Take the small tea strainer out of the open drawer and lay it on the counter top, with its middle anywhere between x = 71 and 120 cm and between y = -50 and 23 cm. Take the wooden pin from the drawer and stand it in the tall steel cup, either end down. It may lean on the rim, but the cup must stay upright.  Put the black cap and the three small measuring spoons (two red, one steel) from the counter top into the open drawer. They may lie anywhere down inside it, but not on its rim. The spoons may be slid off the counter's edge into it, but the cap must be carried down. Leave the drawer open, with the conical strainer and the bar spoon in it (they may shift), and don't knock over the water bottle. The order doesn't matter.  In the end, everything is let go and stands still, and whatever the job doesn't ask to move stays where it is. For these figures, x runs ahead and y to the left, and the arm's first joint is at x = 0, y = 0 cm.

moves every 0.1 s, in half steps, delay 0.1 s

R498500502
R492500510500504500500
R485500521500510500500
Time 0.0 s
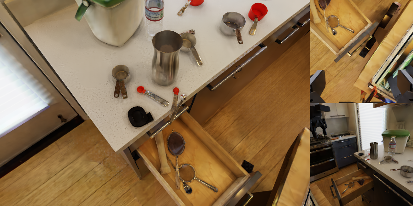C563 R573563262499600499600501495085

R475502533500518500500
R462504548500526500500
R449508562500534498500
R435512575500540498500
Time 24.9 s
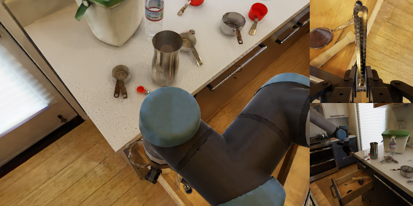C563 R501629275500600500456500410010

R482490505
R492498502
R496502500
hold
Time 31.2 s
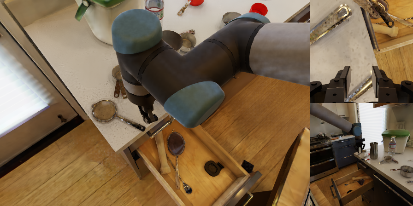C563 R491627307500600499538499407027

R574504491500422500500
R570506489502426500500
R564506489502432502500
R556506490502440502500
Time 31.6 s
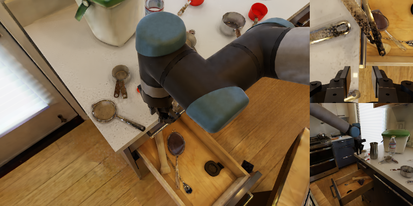C563 R501628306501600499569499428027

R548504492500450502500
R538504492500460500500
R528502495500470500500
R518502497500482500500
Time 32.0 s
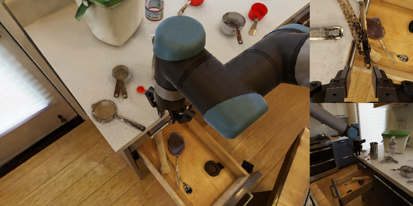C563 R507628304500600500583500445027

R510502500502490500500
R504502500
hold
hold
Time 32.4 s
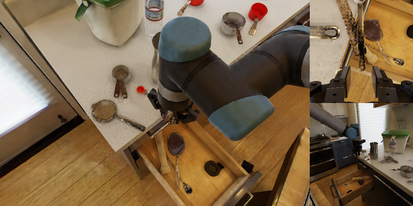C563 R509628304500600500586499450027

hold
hold
hold
hold
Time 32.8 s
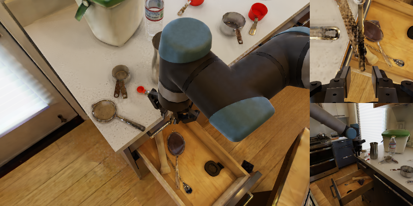C563 R509628304500600500587500450027

R500506498498498500495
R500512498498498500495
R500516498498498500495
R502520498
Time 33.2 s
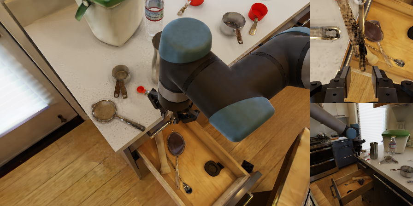C563 R509628304500600500587500450025

R502522498
R502522498
R502518498
R502518498
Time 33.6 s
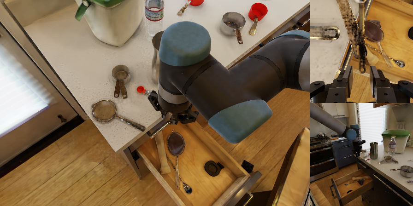C563 R509630304500600500587500451022

R502516498
R502516498
R502516498
R502516498
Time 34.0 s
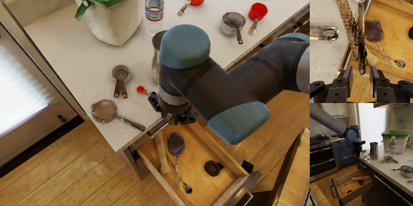C563 R509631304500600500587500451022

R502516498
R500516498
R500516500
R500514500
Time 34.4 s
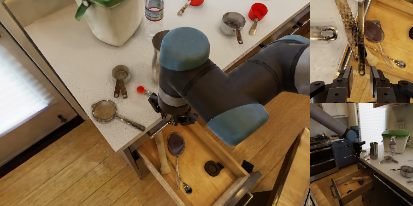C563 R509632304500600500587500451022

R502514500
R502514498
R502514498
R502514498
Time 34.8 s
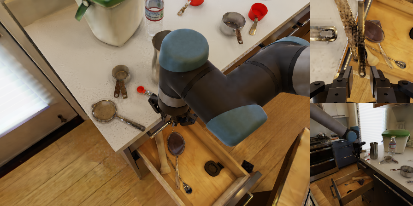C563 R509633304500600500587500451022

R502514498
R500512500
R500512500
R500510500
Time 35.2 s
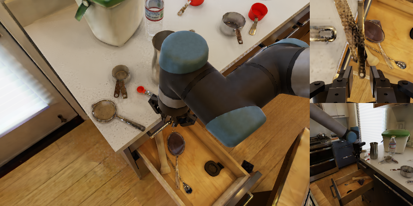C563 R509634304500600500587500451022

R500508500
R500506500
R500506500
R500504500
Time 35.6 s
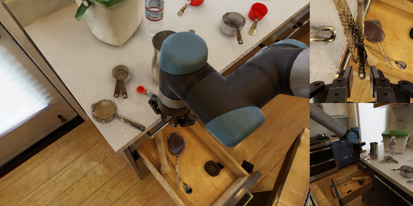C563 R509635304500600500587500451022

hold
hold
hold
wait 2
R502500500500498500478
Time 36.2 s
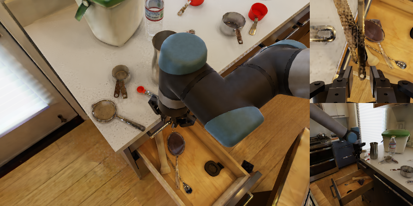C563 R509635304500600500587500451022

R502500500500498500478
R502500500500498500478
hold
R500500498500500500491
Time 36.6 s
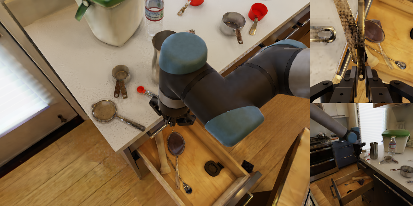C563 R509635304500600500587500451009

R500500498500500500491
R500500498500500500491
R502480496
R504462494
R521442473500496500491
R538428454500492500491
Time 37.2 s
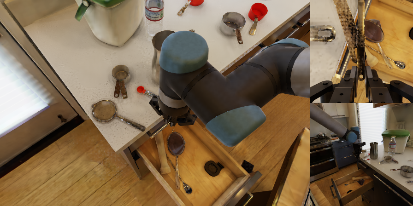C563 R510634304500600500588500452009

R557420434500488500491
R569416421500484500491
R576414413500482500491
R582414406500482500491
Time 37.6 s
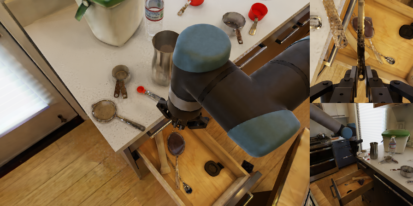C563 R515625297500600500590500456009

R578420411500482500491
R574424415502484500491
R555444438502488500491
R536464458502492500491
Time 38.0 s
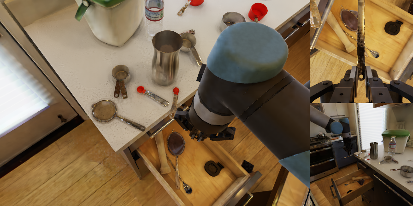C563 R525615286500600500593500462009

R521478477
R510490490
R506494496
R502496498
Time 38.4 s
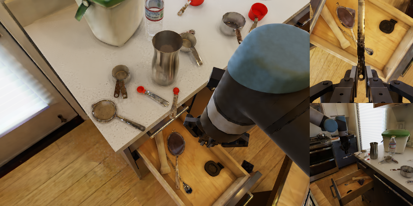C563 R528612282500600500594500465009

hold
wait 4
R498510504
R493536512
R487576521
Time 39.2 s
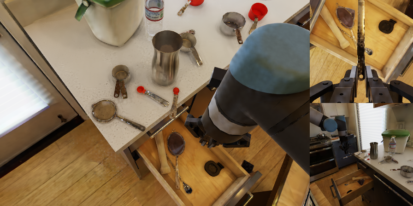C563 R528612282500600500594500465009

R481626531
R479678535
R483724533
R491762524
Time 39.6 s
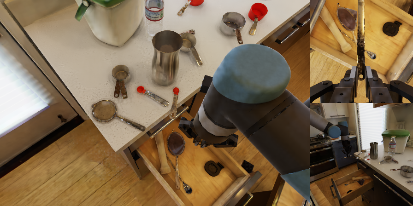C563 R526625285500600500594500465009

R497712514
R506730500
R517742483
R531764465
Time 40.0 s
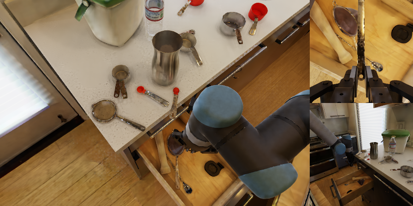C563 R525652288500600500594500465009

R529712467
R540712452
R548704440
R555702428
